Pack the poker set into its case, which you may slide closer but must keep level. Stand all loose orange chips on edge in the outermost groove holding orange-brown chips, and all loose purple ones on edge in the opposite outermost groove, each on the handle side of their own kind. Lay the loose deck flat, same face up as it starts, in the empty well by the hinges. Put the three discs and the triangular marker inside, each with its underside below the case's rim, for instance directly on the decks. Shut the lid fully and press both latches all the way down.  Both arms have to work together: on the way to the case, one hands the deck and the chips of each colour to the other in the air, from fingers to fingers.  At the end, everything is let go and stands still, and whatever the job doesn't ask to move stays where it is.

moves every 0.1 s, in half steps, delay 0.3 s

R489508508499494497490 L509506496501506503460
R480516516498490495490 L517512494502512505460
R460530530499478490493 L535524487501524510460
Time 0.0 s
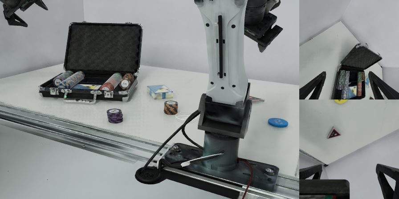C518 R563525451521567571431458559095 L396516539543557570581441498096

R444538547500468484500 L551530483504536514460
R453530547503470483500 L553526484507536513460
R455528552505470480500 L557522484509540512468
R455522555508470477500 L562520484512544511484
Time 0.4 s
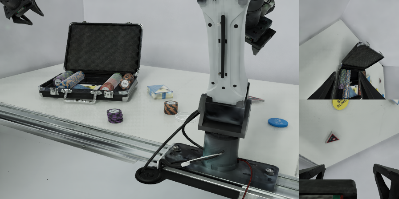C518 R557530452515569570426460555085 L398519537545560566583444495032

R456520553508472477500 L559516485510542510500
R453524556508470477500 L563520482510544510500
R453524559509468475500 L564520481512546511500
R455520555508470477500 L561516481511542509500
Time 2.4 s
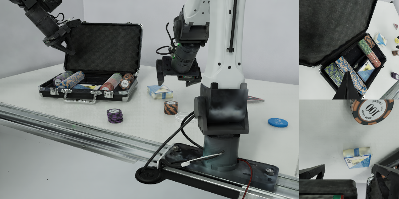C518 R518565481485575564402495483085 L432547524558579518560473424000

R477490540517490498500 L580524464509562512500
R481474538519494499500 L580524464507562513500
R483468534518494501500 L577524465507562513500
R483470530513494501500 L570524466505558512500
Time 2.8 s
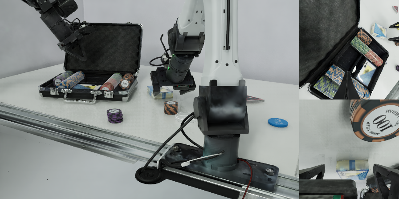C518 R516573484484576562403498477085 L444553522555583506541480411000

R485474526512494500500 L550516468504546509500
R485476526512496500500 L534518473502536505500
R486478522511496501500 L522516478501526503500
R489486515506496501500 L521516482500520500500
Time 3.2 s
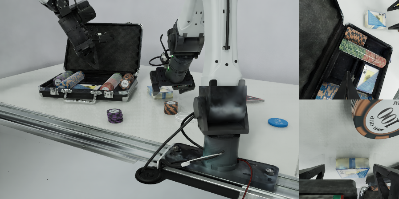C518 R515572485484575565403499476085 L454559519548587496519485403000

R496496507 L523514483498518499500
L525508484499516497500
L525498489498514495500
L525494491499512493500
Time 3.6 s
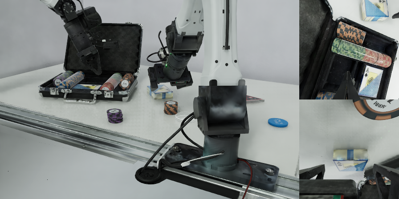C518 R514569488482572567403500475085 L455563517545589493513486402000

L526494494500510491500
L526498494500510491500
L525500493500508491500
L522498489498508492500
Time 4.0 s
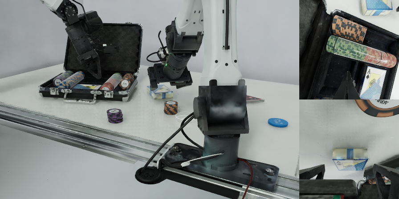C518 R513569488482572567403500474085 L455566517543590491511486402000

L519498490497508494500
L516498488497508494500
L514498487497508496500
L514496487497508496500
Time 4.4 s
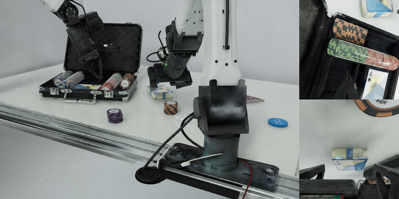C518 R513569488481572567403500474085 L456567517544589492510486401000

L512496486497508496500
L513496489497508496500
L511494492497506496500
L508492498
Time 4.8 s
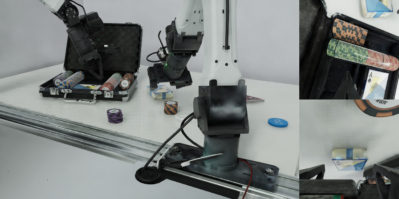C518 R513569488481572567403500474085 L457567517544589492509486401000

L509492500
L505492503
L502496501
hold
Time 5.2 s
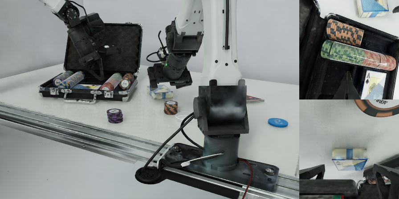C518 R513569488481572567403500474085 L458567516545589489506484401000

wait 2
R500508504 L498506499
R498516508 L498512499
R495530518 L500526500
R494538527 L503540499
R494530531506502501500 L501544498
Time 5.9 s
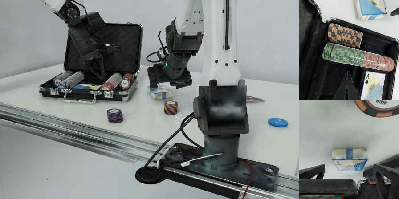C518 R513569488482572567403500474085 L458566516546588489506485401000

R495520529509502500500 L499540497
R496506523511502501500 L494528494
R497510514506502501500 L493522492
R499510506 L493520468497502501500
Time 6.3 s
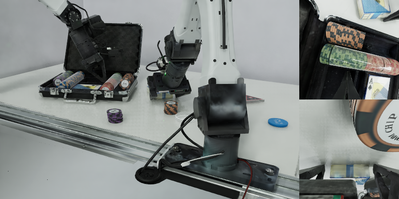C518 R513577490482574565404499474085 L460570516546588489505485401000

R499510502 L495518447492504502500
R501514494497502498500 L498516426487506502500
R501520489494502499500 L504506415487506499500
R501520489494502499483 L507504394482508499500
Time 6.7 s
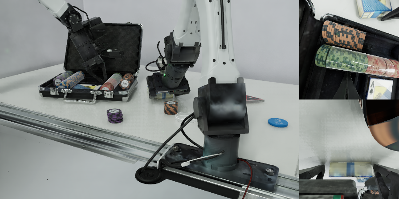C518 R512577492481571568404500473085 L460572514546588488503485401000

R501520489494502499483 L509504370478514499500
R501520489495502497490 L510504363473516499500
R501520489495502497500 L507504364472516500500
R501518489494502499500 L499506380472514500500
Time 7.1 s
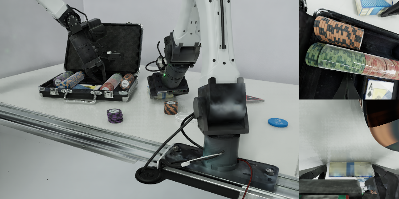C518 R512577492481571568404499473069 L461572512546588492505488401000

R501518489494502499500 L491508398473510503500
R502518488492502498500 L484508413475510504500
R502518488492502498500 L482508421475508504500
R502518488492502498500 L483510449485500506500
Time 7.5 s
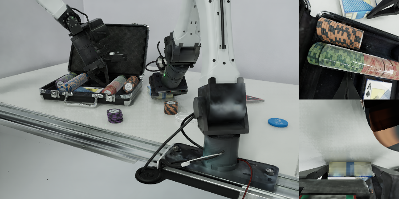C518 R512577493481570568404499473069 L464572504547587490502487401000

R502518488492502498500 L483512477497492505500
R502518488492502498500 L479512497496494507500
R502518488492502498500 L473512519497496505500
R502518488492502498460 L473498515496498507500
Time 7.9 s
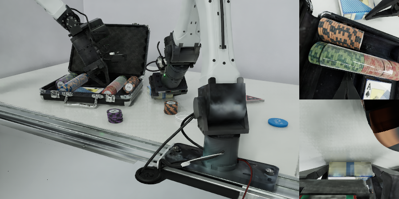C518 R512577493481570568404499473069 L464571504548587490504487401000

R502518488492502498460 L475486511494498506500
R502518488492500498460 L477464508497498505500
R502518488492500498460 L484440507
R502518488492500498460 L487426507
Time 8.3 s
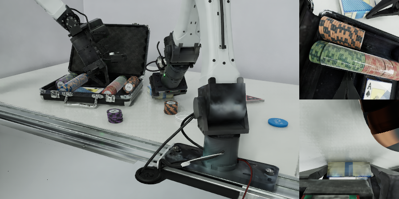C518 R512577493481570569404499474065 L463572504547588490504486401000

R502518488492500498490 L491416509
R502518488492500498490 L492432509
R502518488492500498490 L491454509
R503508490495500497490 L488474509
